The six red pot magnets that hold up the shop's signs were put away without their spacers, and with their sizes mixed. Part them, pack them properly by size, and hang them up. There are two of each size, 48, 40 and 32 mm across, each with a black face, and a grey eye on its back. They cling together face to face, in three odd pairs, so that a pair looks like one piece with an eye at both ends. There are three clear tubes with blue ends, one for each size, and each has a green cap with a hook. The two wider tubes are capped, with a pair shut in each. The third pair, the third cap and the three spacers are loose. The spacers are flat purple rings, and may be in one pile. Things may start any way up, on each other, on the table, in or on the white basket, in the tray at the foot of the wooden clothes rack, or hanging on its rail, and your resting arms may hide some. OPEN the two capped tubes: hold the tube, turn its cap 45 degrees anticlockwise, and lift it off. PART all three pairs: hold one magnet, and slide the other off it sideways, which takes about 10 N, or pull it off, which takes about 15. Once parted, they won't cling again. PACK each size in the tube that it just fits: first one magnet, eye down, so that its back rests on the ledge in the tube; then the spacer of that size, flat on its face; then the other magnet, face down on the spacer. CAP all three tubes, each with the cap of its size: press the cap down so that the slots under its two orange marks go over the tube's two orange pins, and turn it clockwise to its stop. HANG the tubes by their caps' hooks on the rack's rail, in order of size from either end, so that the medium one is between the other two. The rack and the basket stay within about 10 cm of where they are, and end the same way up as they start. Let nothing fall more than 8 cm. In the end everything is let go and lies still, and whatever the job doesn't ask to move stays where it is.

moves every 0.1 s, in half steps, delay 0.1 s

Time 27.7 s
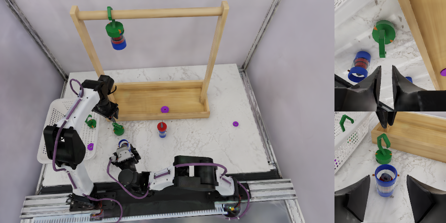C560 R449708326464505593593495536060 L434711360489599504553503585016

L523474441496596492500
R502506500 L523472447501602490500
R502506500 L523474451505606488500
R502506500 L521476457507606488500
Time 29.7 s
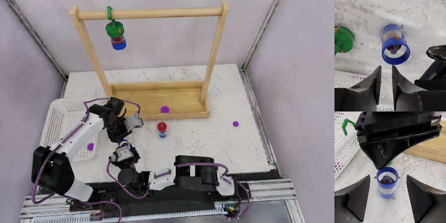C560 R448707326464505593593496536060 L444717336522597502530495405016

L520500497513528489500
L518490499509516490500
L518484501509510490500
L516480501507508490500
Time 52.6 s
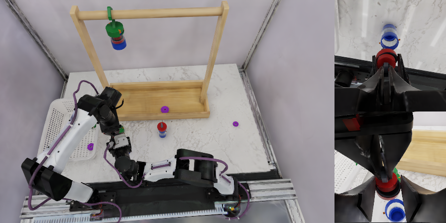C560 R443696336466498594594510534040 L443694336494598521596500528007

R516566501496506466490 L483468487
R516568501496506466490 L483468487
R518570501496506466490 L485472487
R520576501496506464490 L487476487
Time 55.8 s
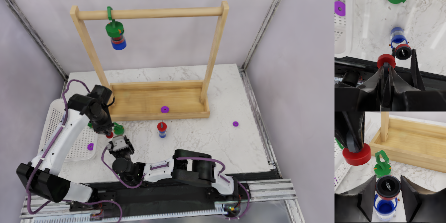C560 R445704336469505595595496531040 L434694338492598519595502530007

R500518494494500496490 L473592514460536494493
R501530490488498493490 L484588497457542489493
R501542486479500489490 L493574488461542488493
R499548482473500488490 L497564484465538488493
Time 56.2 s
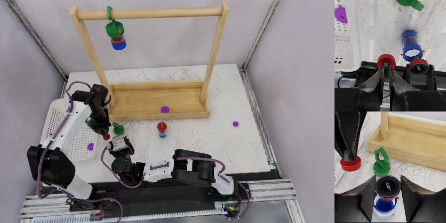C560 R445707336469509595595493531040 L429706339496600500599504515007

R497540482468500492490 L499548486472528492493
R499536484468500494490 L499538490478520495493
R497524486474500496490 L499526490484512497493
R497512490480500501490 L499518490488508497493
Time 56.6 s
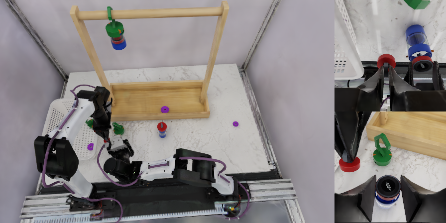C560 R444712334471522593595492531040 L428711338498600492600502505007

R498504494486500503490 L500514492490504499493
R500504496492500504490 L500514492490504499493
R502502496494500504490 L500514492490502499493
L500514492490502499493
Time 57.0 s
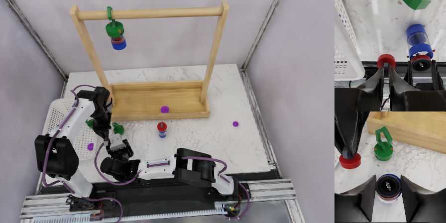C560 R444713333472526592595493531040 L428711338499600491600502504007

R500496498 L500512492492502500493
R498494498 L500508494
R498494498 L500502496
R498492498
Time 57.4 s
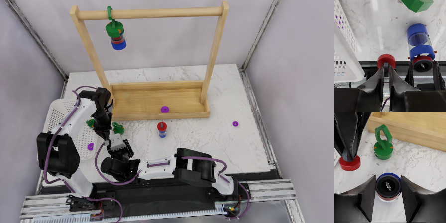C560 R444714333472527592595494531040 L428713338499599488600501503007

R498490498
R498490500
R498490500
R498490500
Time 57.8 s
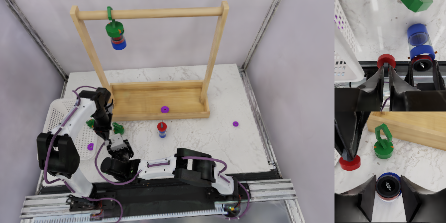C560 R444714333471528592595494531040 L428713338499599488600501503007

R498490500
R500492500
R500496500
hold
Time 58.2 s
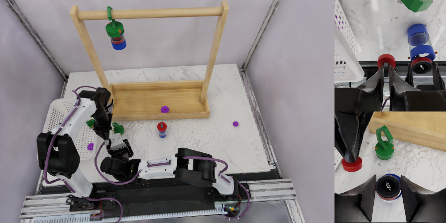C560 R444713333471527592595496532040 L428713338499599488600501503007

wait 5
R502502502
R504500502
R506500504
R508498506
R508498504
R506500504
R506500504
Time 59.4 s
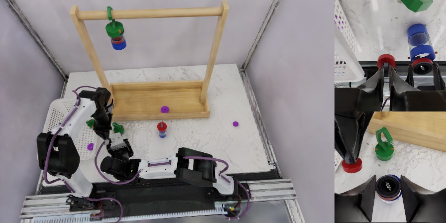C560 R444712333471527592595496531040 L428713338499599488600501503007

R506502502
R506502502
R506502502
R506504500
R506506500
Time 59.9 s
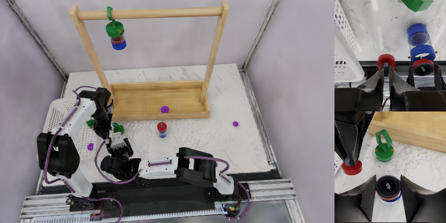C560 R444711334471527592595497531040 L428713337499599488600501503007

R504510498
R502508500
R500506500
R500506500
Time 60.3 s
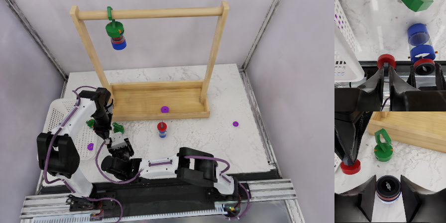C560 R444712334471527592595496531040 L428713337499599488600501503007

R500506500
R500504500
R500504500
R500504500
R500504500
R500504500
R500504500
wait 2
R500506500
R500506500502500502490
R500512500
R500516500
R500518502
R498520502
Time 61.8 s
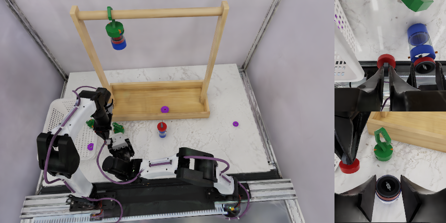C560 R445712334470526592595497532040 L428713337499599488600501503007

R500524502
R500526500
R502526500
R502526500
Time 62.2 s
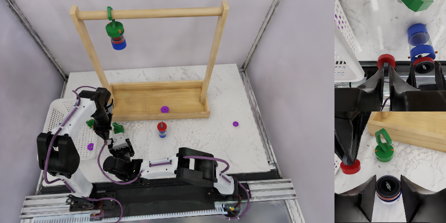C560 R445712334470525592595499532040 L428713337499599488600501503007

R502526500
R500524500
R500524500500500494490
R502522500500500494490
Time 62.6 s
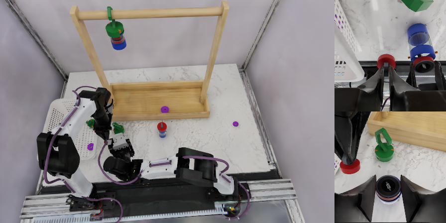C560 R445714334470525592595498532040 L428713337499599488600501503007

R502514500
R500504500
R502504500
hold
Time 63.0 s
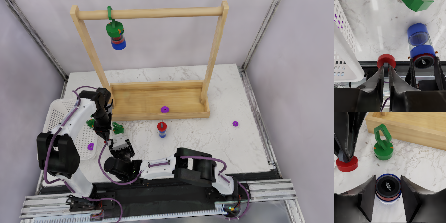C560 R445715334470525592595497532040 L428713337499599488600501503007

R502504500
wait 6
R500504500
R500504502
R498504504
R498504506
R498504508
R498506508
R498504504
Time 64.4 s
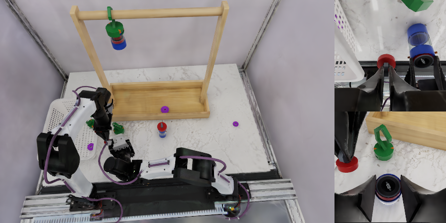C560 R444715334470525592595498531040 L428713337499599488600501503007

R498504500502498498490
R498504498508498498490
R500504498514498501490
R500502496520500503490
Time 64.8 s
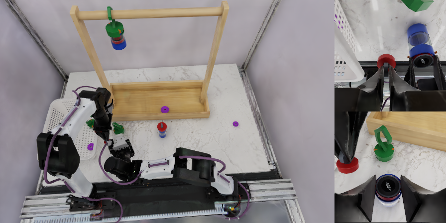C560 R444715335469522593595498532040 L428713337499599488600501503007

R502500494522500505490
R504500494524502503490
R505500490524502501490
R505500490520502499490
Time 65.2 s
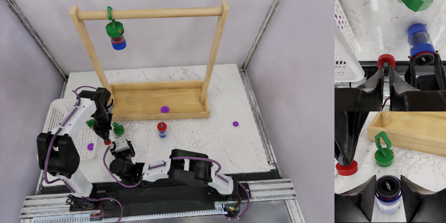C560 R444715335469511594595500531040 L428713337499599488600501503007

R505500490514500499490
R504500492508500496490
R502502494504500496490
R500502494
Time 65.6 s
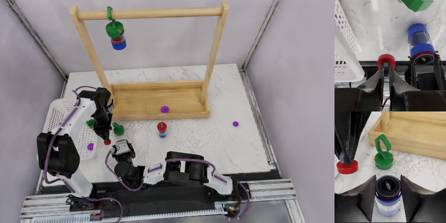C560 R445715335469506595595499531040 L428713337499599488600501503007

R500502494
R502502494
R500502494
R500502496
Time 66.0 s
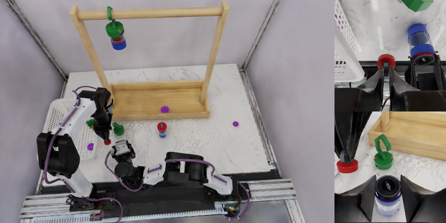C560 R445715334469505595595497531040 L428713337499599488600501503007

hold
hold
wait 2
R500500500500500498514
R500500500500500498505
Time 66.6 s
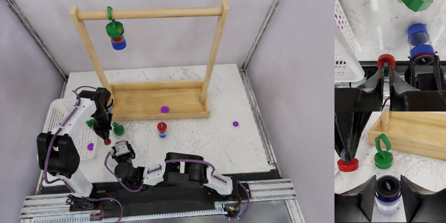C560 R445715334469505595595497531040 L428713337499599488600501503007

R500494500500500498507
R498486500
R498478500500498500508
R498470500500498500508
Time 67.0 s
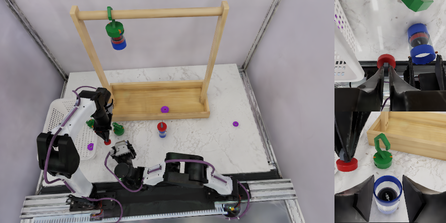C560 R445715334470505595595497530047 L428713337499599488600501503007

R498472498500498500506
R496466500
R494462500502498508500
R494460500501498510500
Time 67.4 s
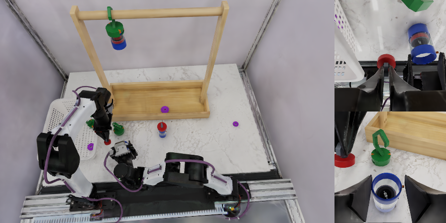C560 R446717334470507595595492530053 L428713337499599488600501503007

R494458500501498510500
R494458500501498510500
R494460500501498510500
R494462500501498510500
R494468500501498510500
R494480500500498506500
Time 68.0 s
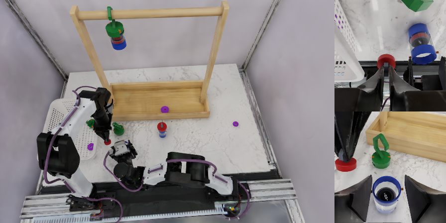C560 R446713334470506595595494530053 L428713337499599488600501503007

R494494500
R494502500
R494502500
R496502500
R496502500
R496502500
R496502500
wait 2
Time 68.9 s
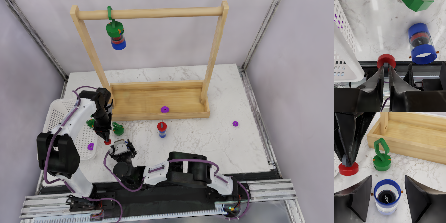C560 R445712334469506595595495531053 L428713337499599488600501503007

hold
hold
R502492492
R509484484
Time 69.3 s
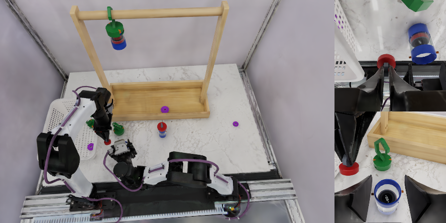C560 R445712334469506595595495531053 L428713337499599488600501503007

R530474468500498502500
R549460451500494502500
R580458439500490502500 L508490506508500502493
R600462438498488502500 L515478513516502505493
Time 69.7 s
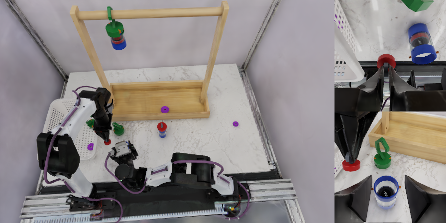C560 R449707328466506594594496535053 L428713337499599488600501503007

R609482446498490502500 L535450526535504510493
R611498456498490500500 L554422541555504513493
R596512466498490500500 L579410557570504510493
R586518471498492498500 L590412567576500506493
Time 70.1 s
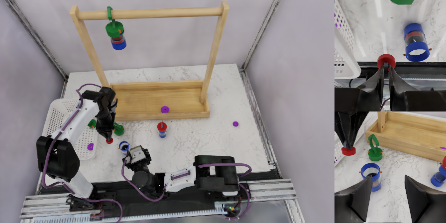C560 R466703321460507592592496540053 L435706339494600503600506497007

R561514480498492500500 L596462570562490502493
R547514483 L600510570546482497493
R529512490 L602566566529474490493
R519516491 L602610564513470487493
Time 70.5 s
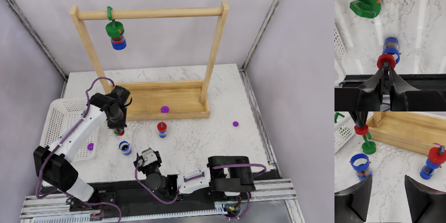C560 R473704319458507590591497542053 L450702346495596527600505499007

R512514493 L593638556503470488493
R512514495 L585644549499474490493
R512514495 L568622538503480490493
R512514495 L556604531507486490493
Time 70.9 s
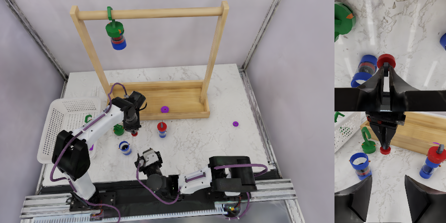C560 R473704319458508590590497543053 L461723351494597522599504510007

R510512495 L537580520507490490493
R506504496 L525566514506494494493
L518548507504496496493
L514538505
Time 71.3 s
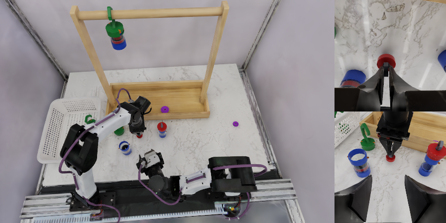C560 R474706318457508590590496544053 L463732352495597522599502513007

L512528503
L512524501
L512522501
L510522501
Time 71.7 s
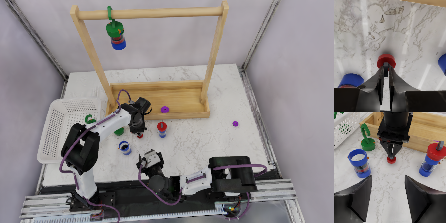C560 R474705318457508590590497544053 L464732353495597523599502514007

L510522499
L510522499
L508518498
L504512500
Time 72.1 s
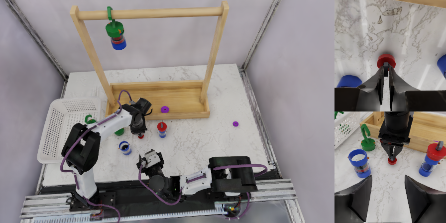C560 R475705318457508590590497544053 L465735352495597523599502514007

L502502502
hold
hold
L500500502500500498524
L500500502500500498524
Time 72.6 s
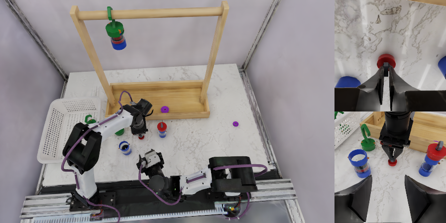C560 R475705318457508590590497544053 L465735352495597523599502514008

L500500502500500500522
hold
hold
hold
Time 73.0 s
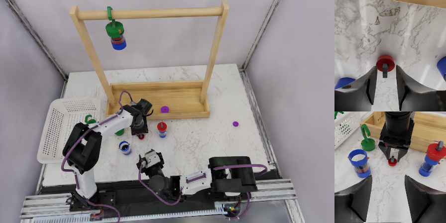C560 R475705318457508590590497544053 L465735353496597523599501514030

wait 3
L496486492498500502500
L493472484496498502500
L485444481494492502500
L479414483496486502500
L460386494500470498521
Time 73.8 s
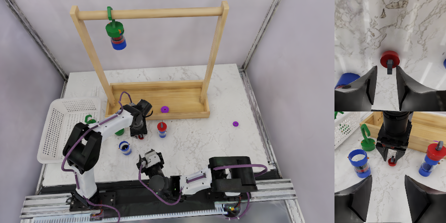C560 R475705318457508590590497543053 L463734349492598518599505515030

L438368500504456494521
L401372506504436494516
L375386509504420496500
L362404500500412496500
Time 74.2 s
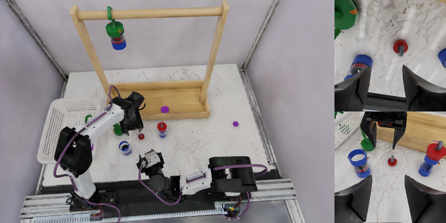C560 R475705318457508590590497543053 L452718352490598517592503540051

L358414488500410498500
L361416476500410500500
L366412470502410500500
L370412460504410500500
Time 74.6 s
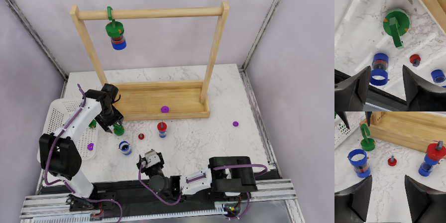C560 R475705318457508590590497543053 L430710351485599508565504576051

L373414450504408502500
L381422443504412502500
L387428441506414504500
L405460450508428504500
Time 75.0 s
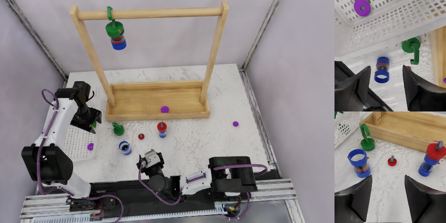C560 R475705318457508590590497543053 L411701346484599502525503597051

L420490459510440507500
L446536473510460507500
L463574480508474506500
L476596495508486506500
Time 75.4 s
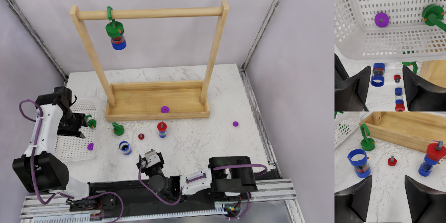C560 R475705318457508590590497543053 L402705339484599497500503600051

L482600507510492507500
L483582513512496509500
L485570513512496509500
L485550509510496507500
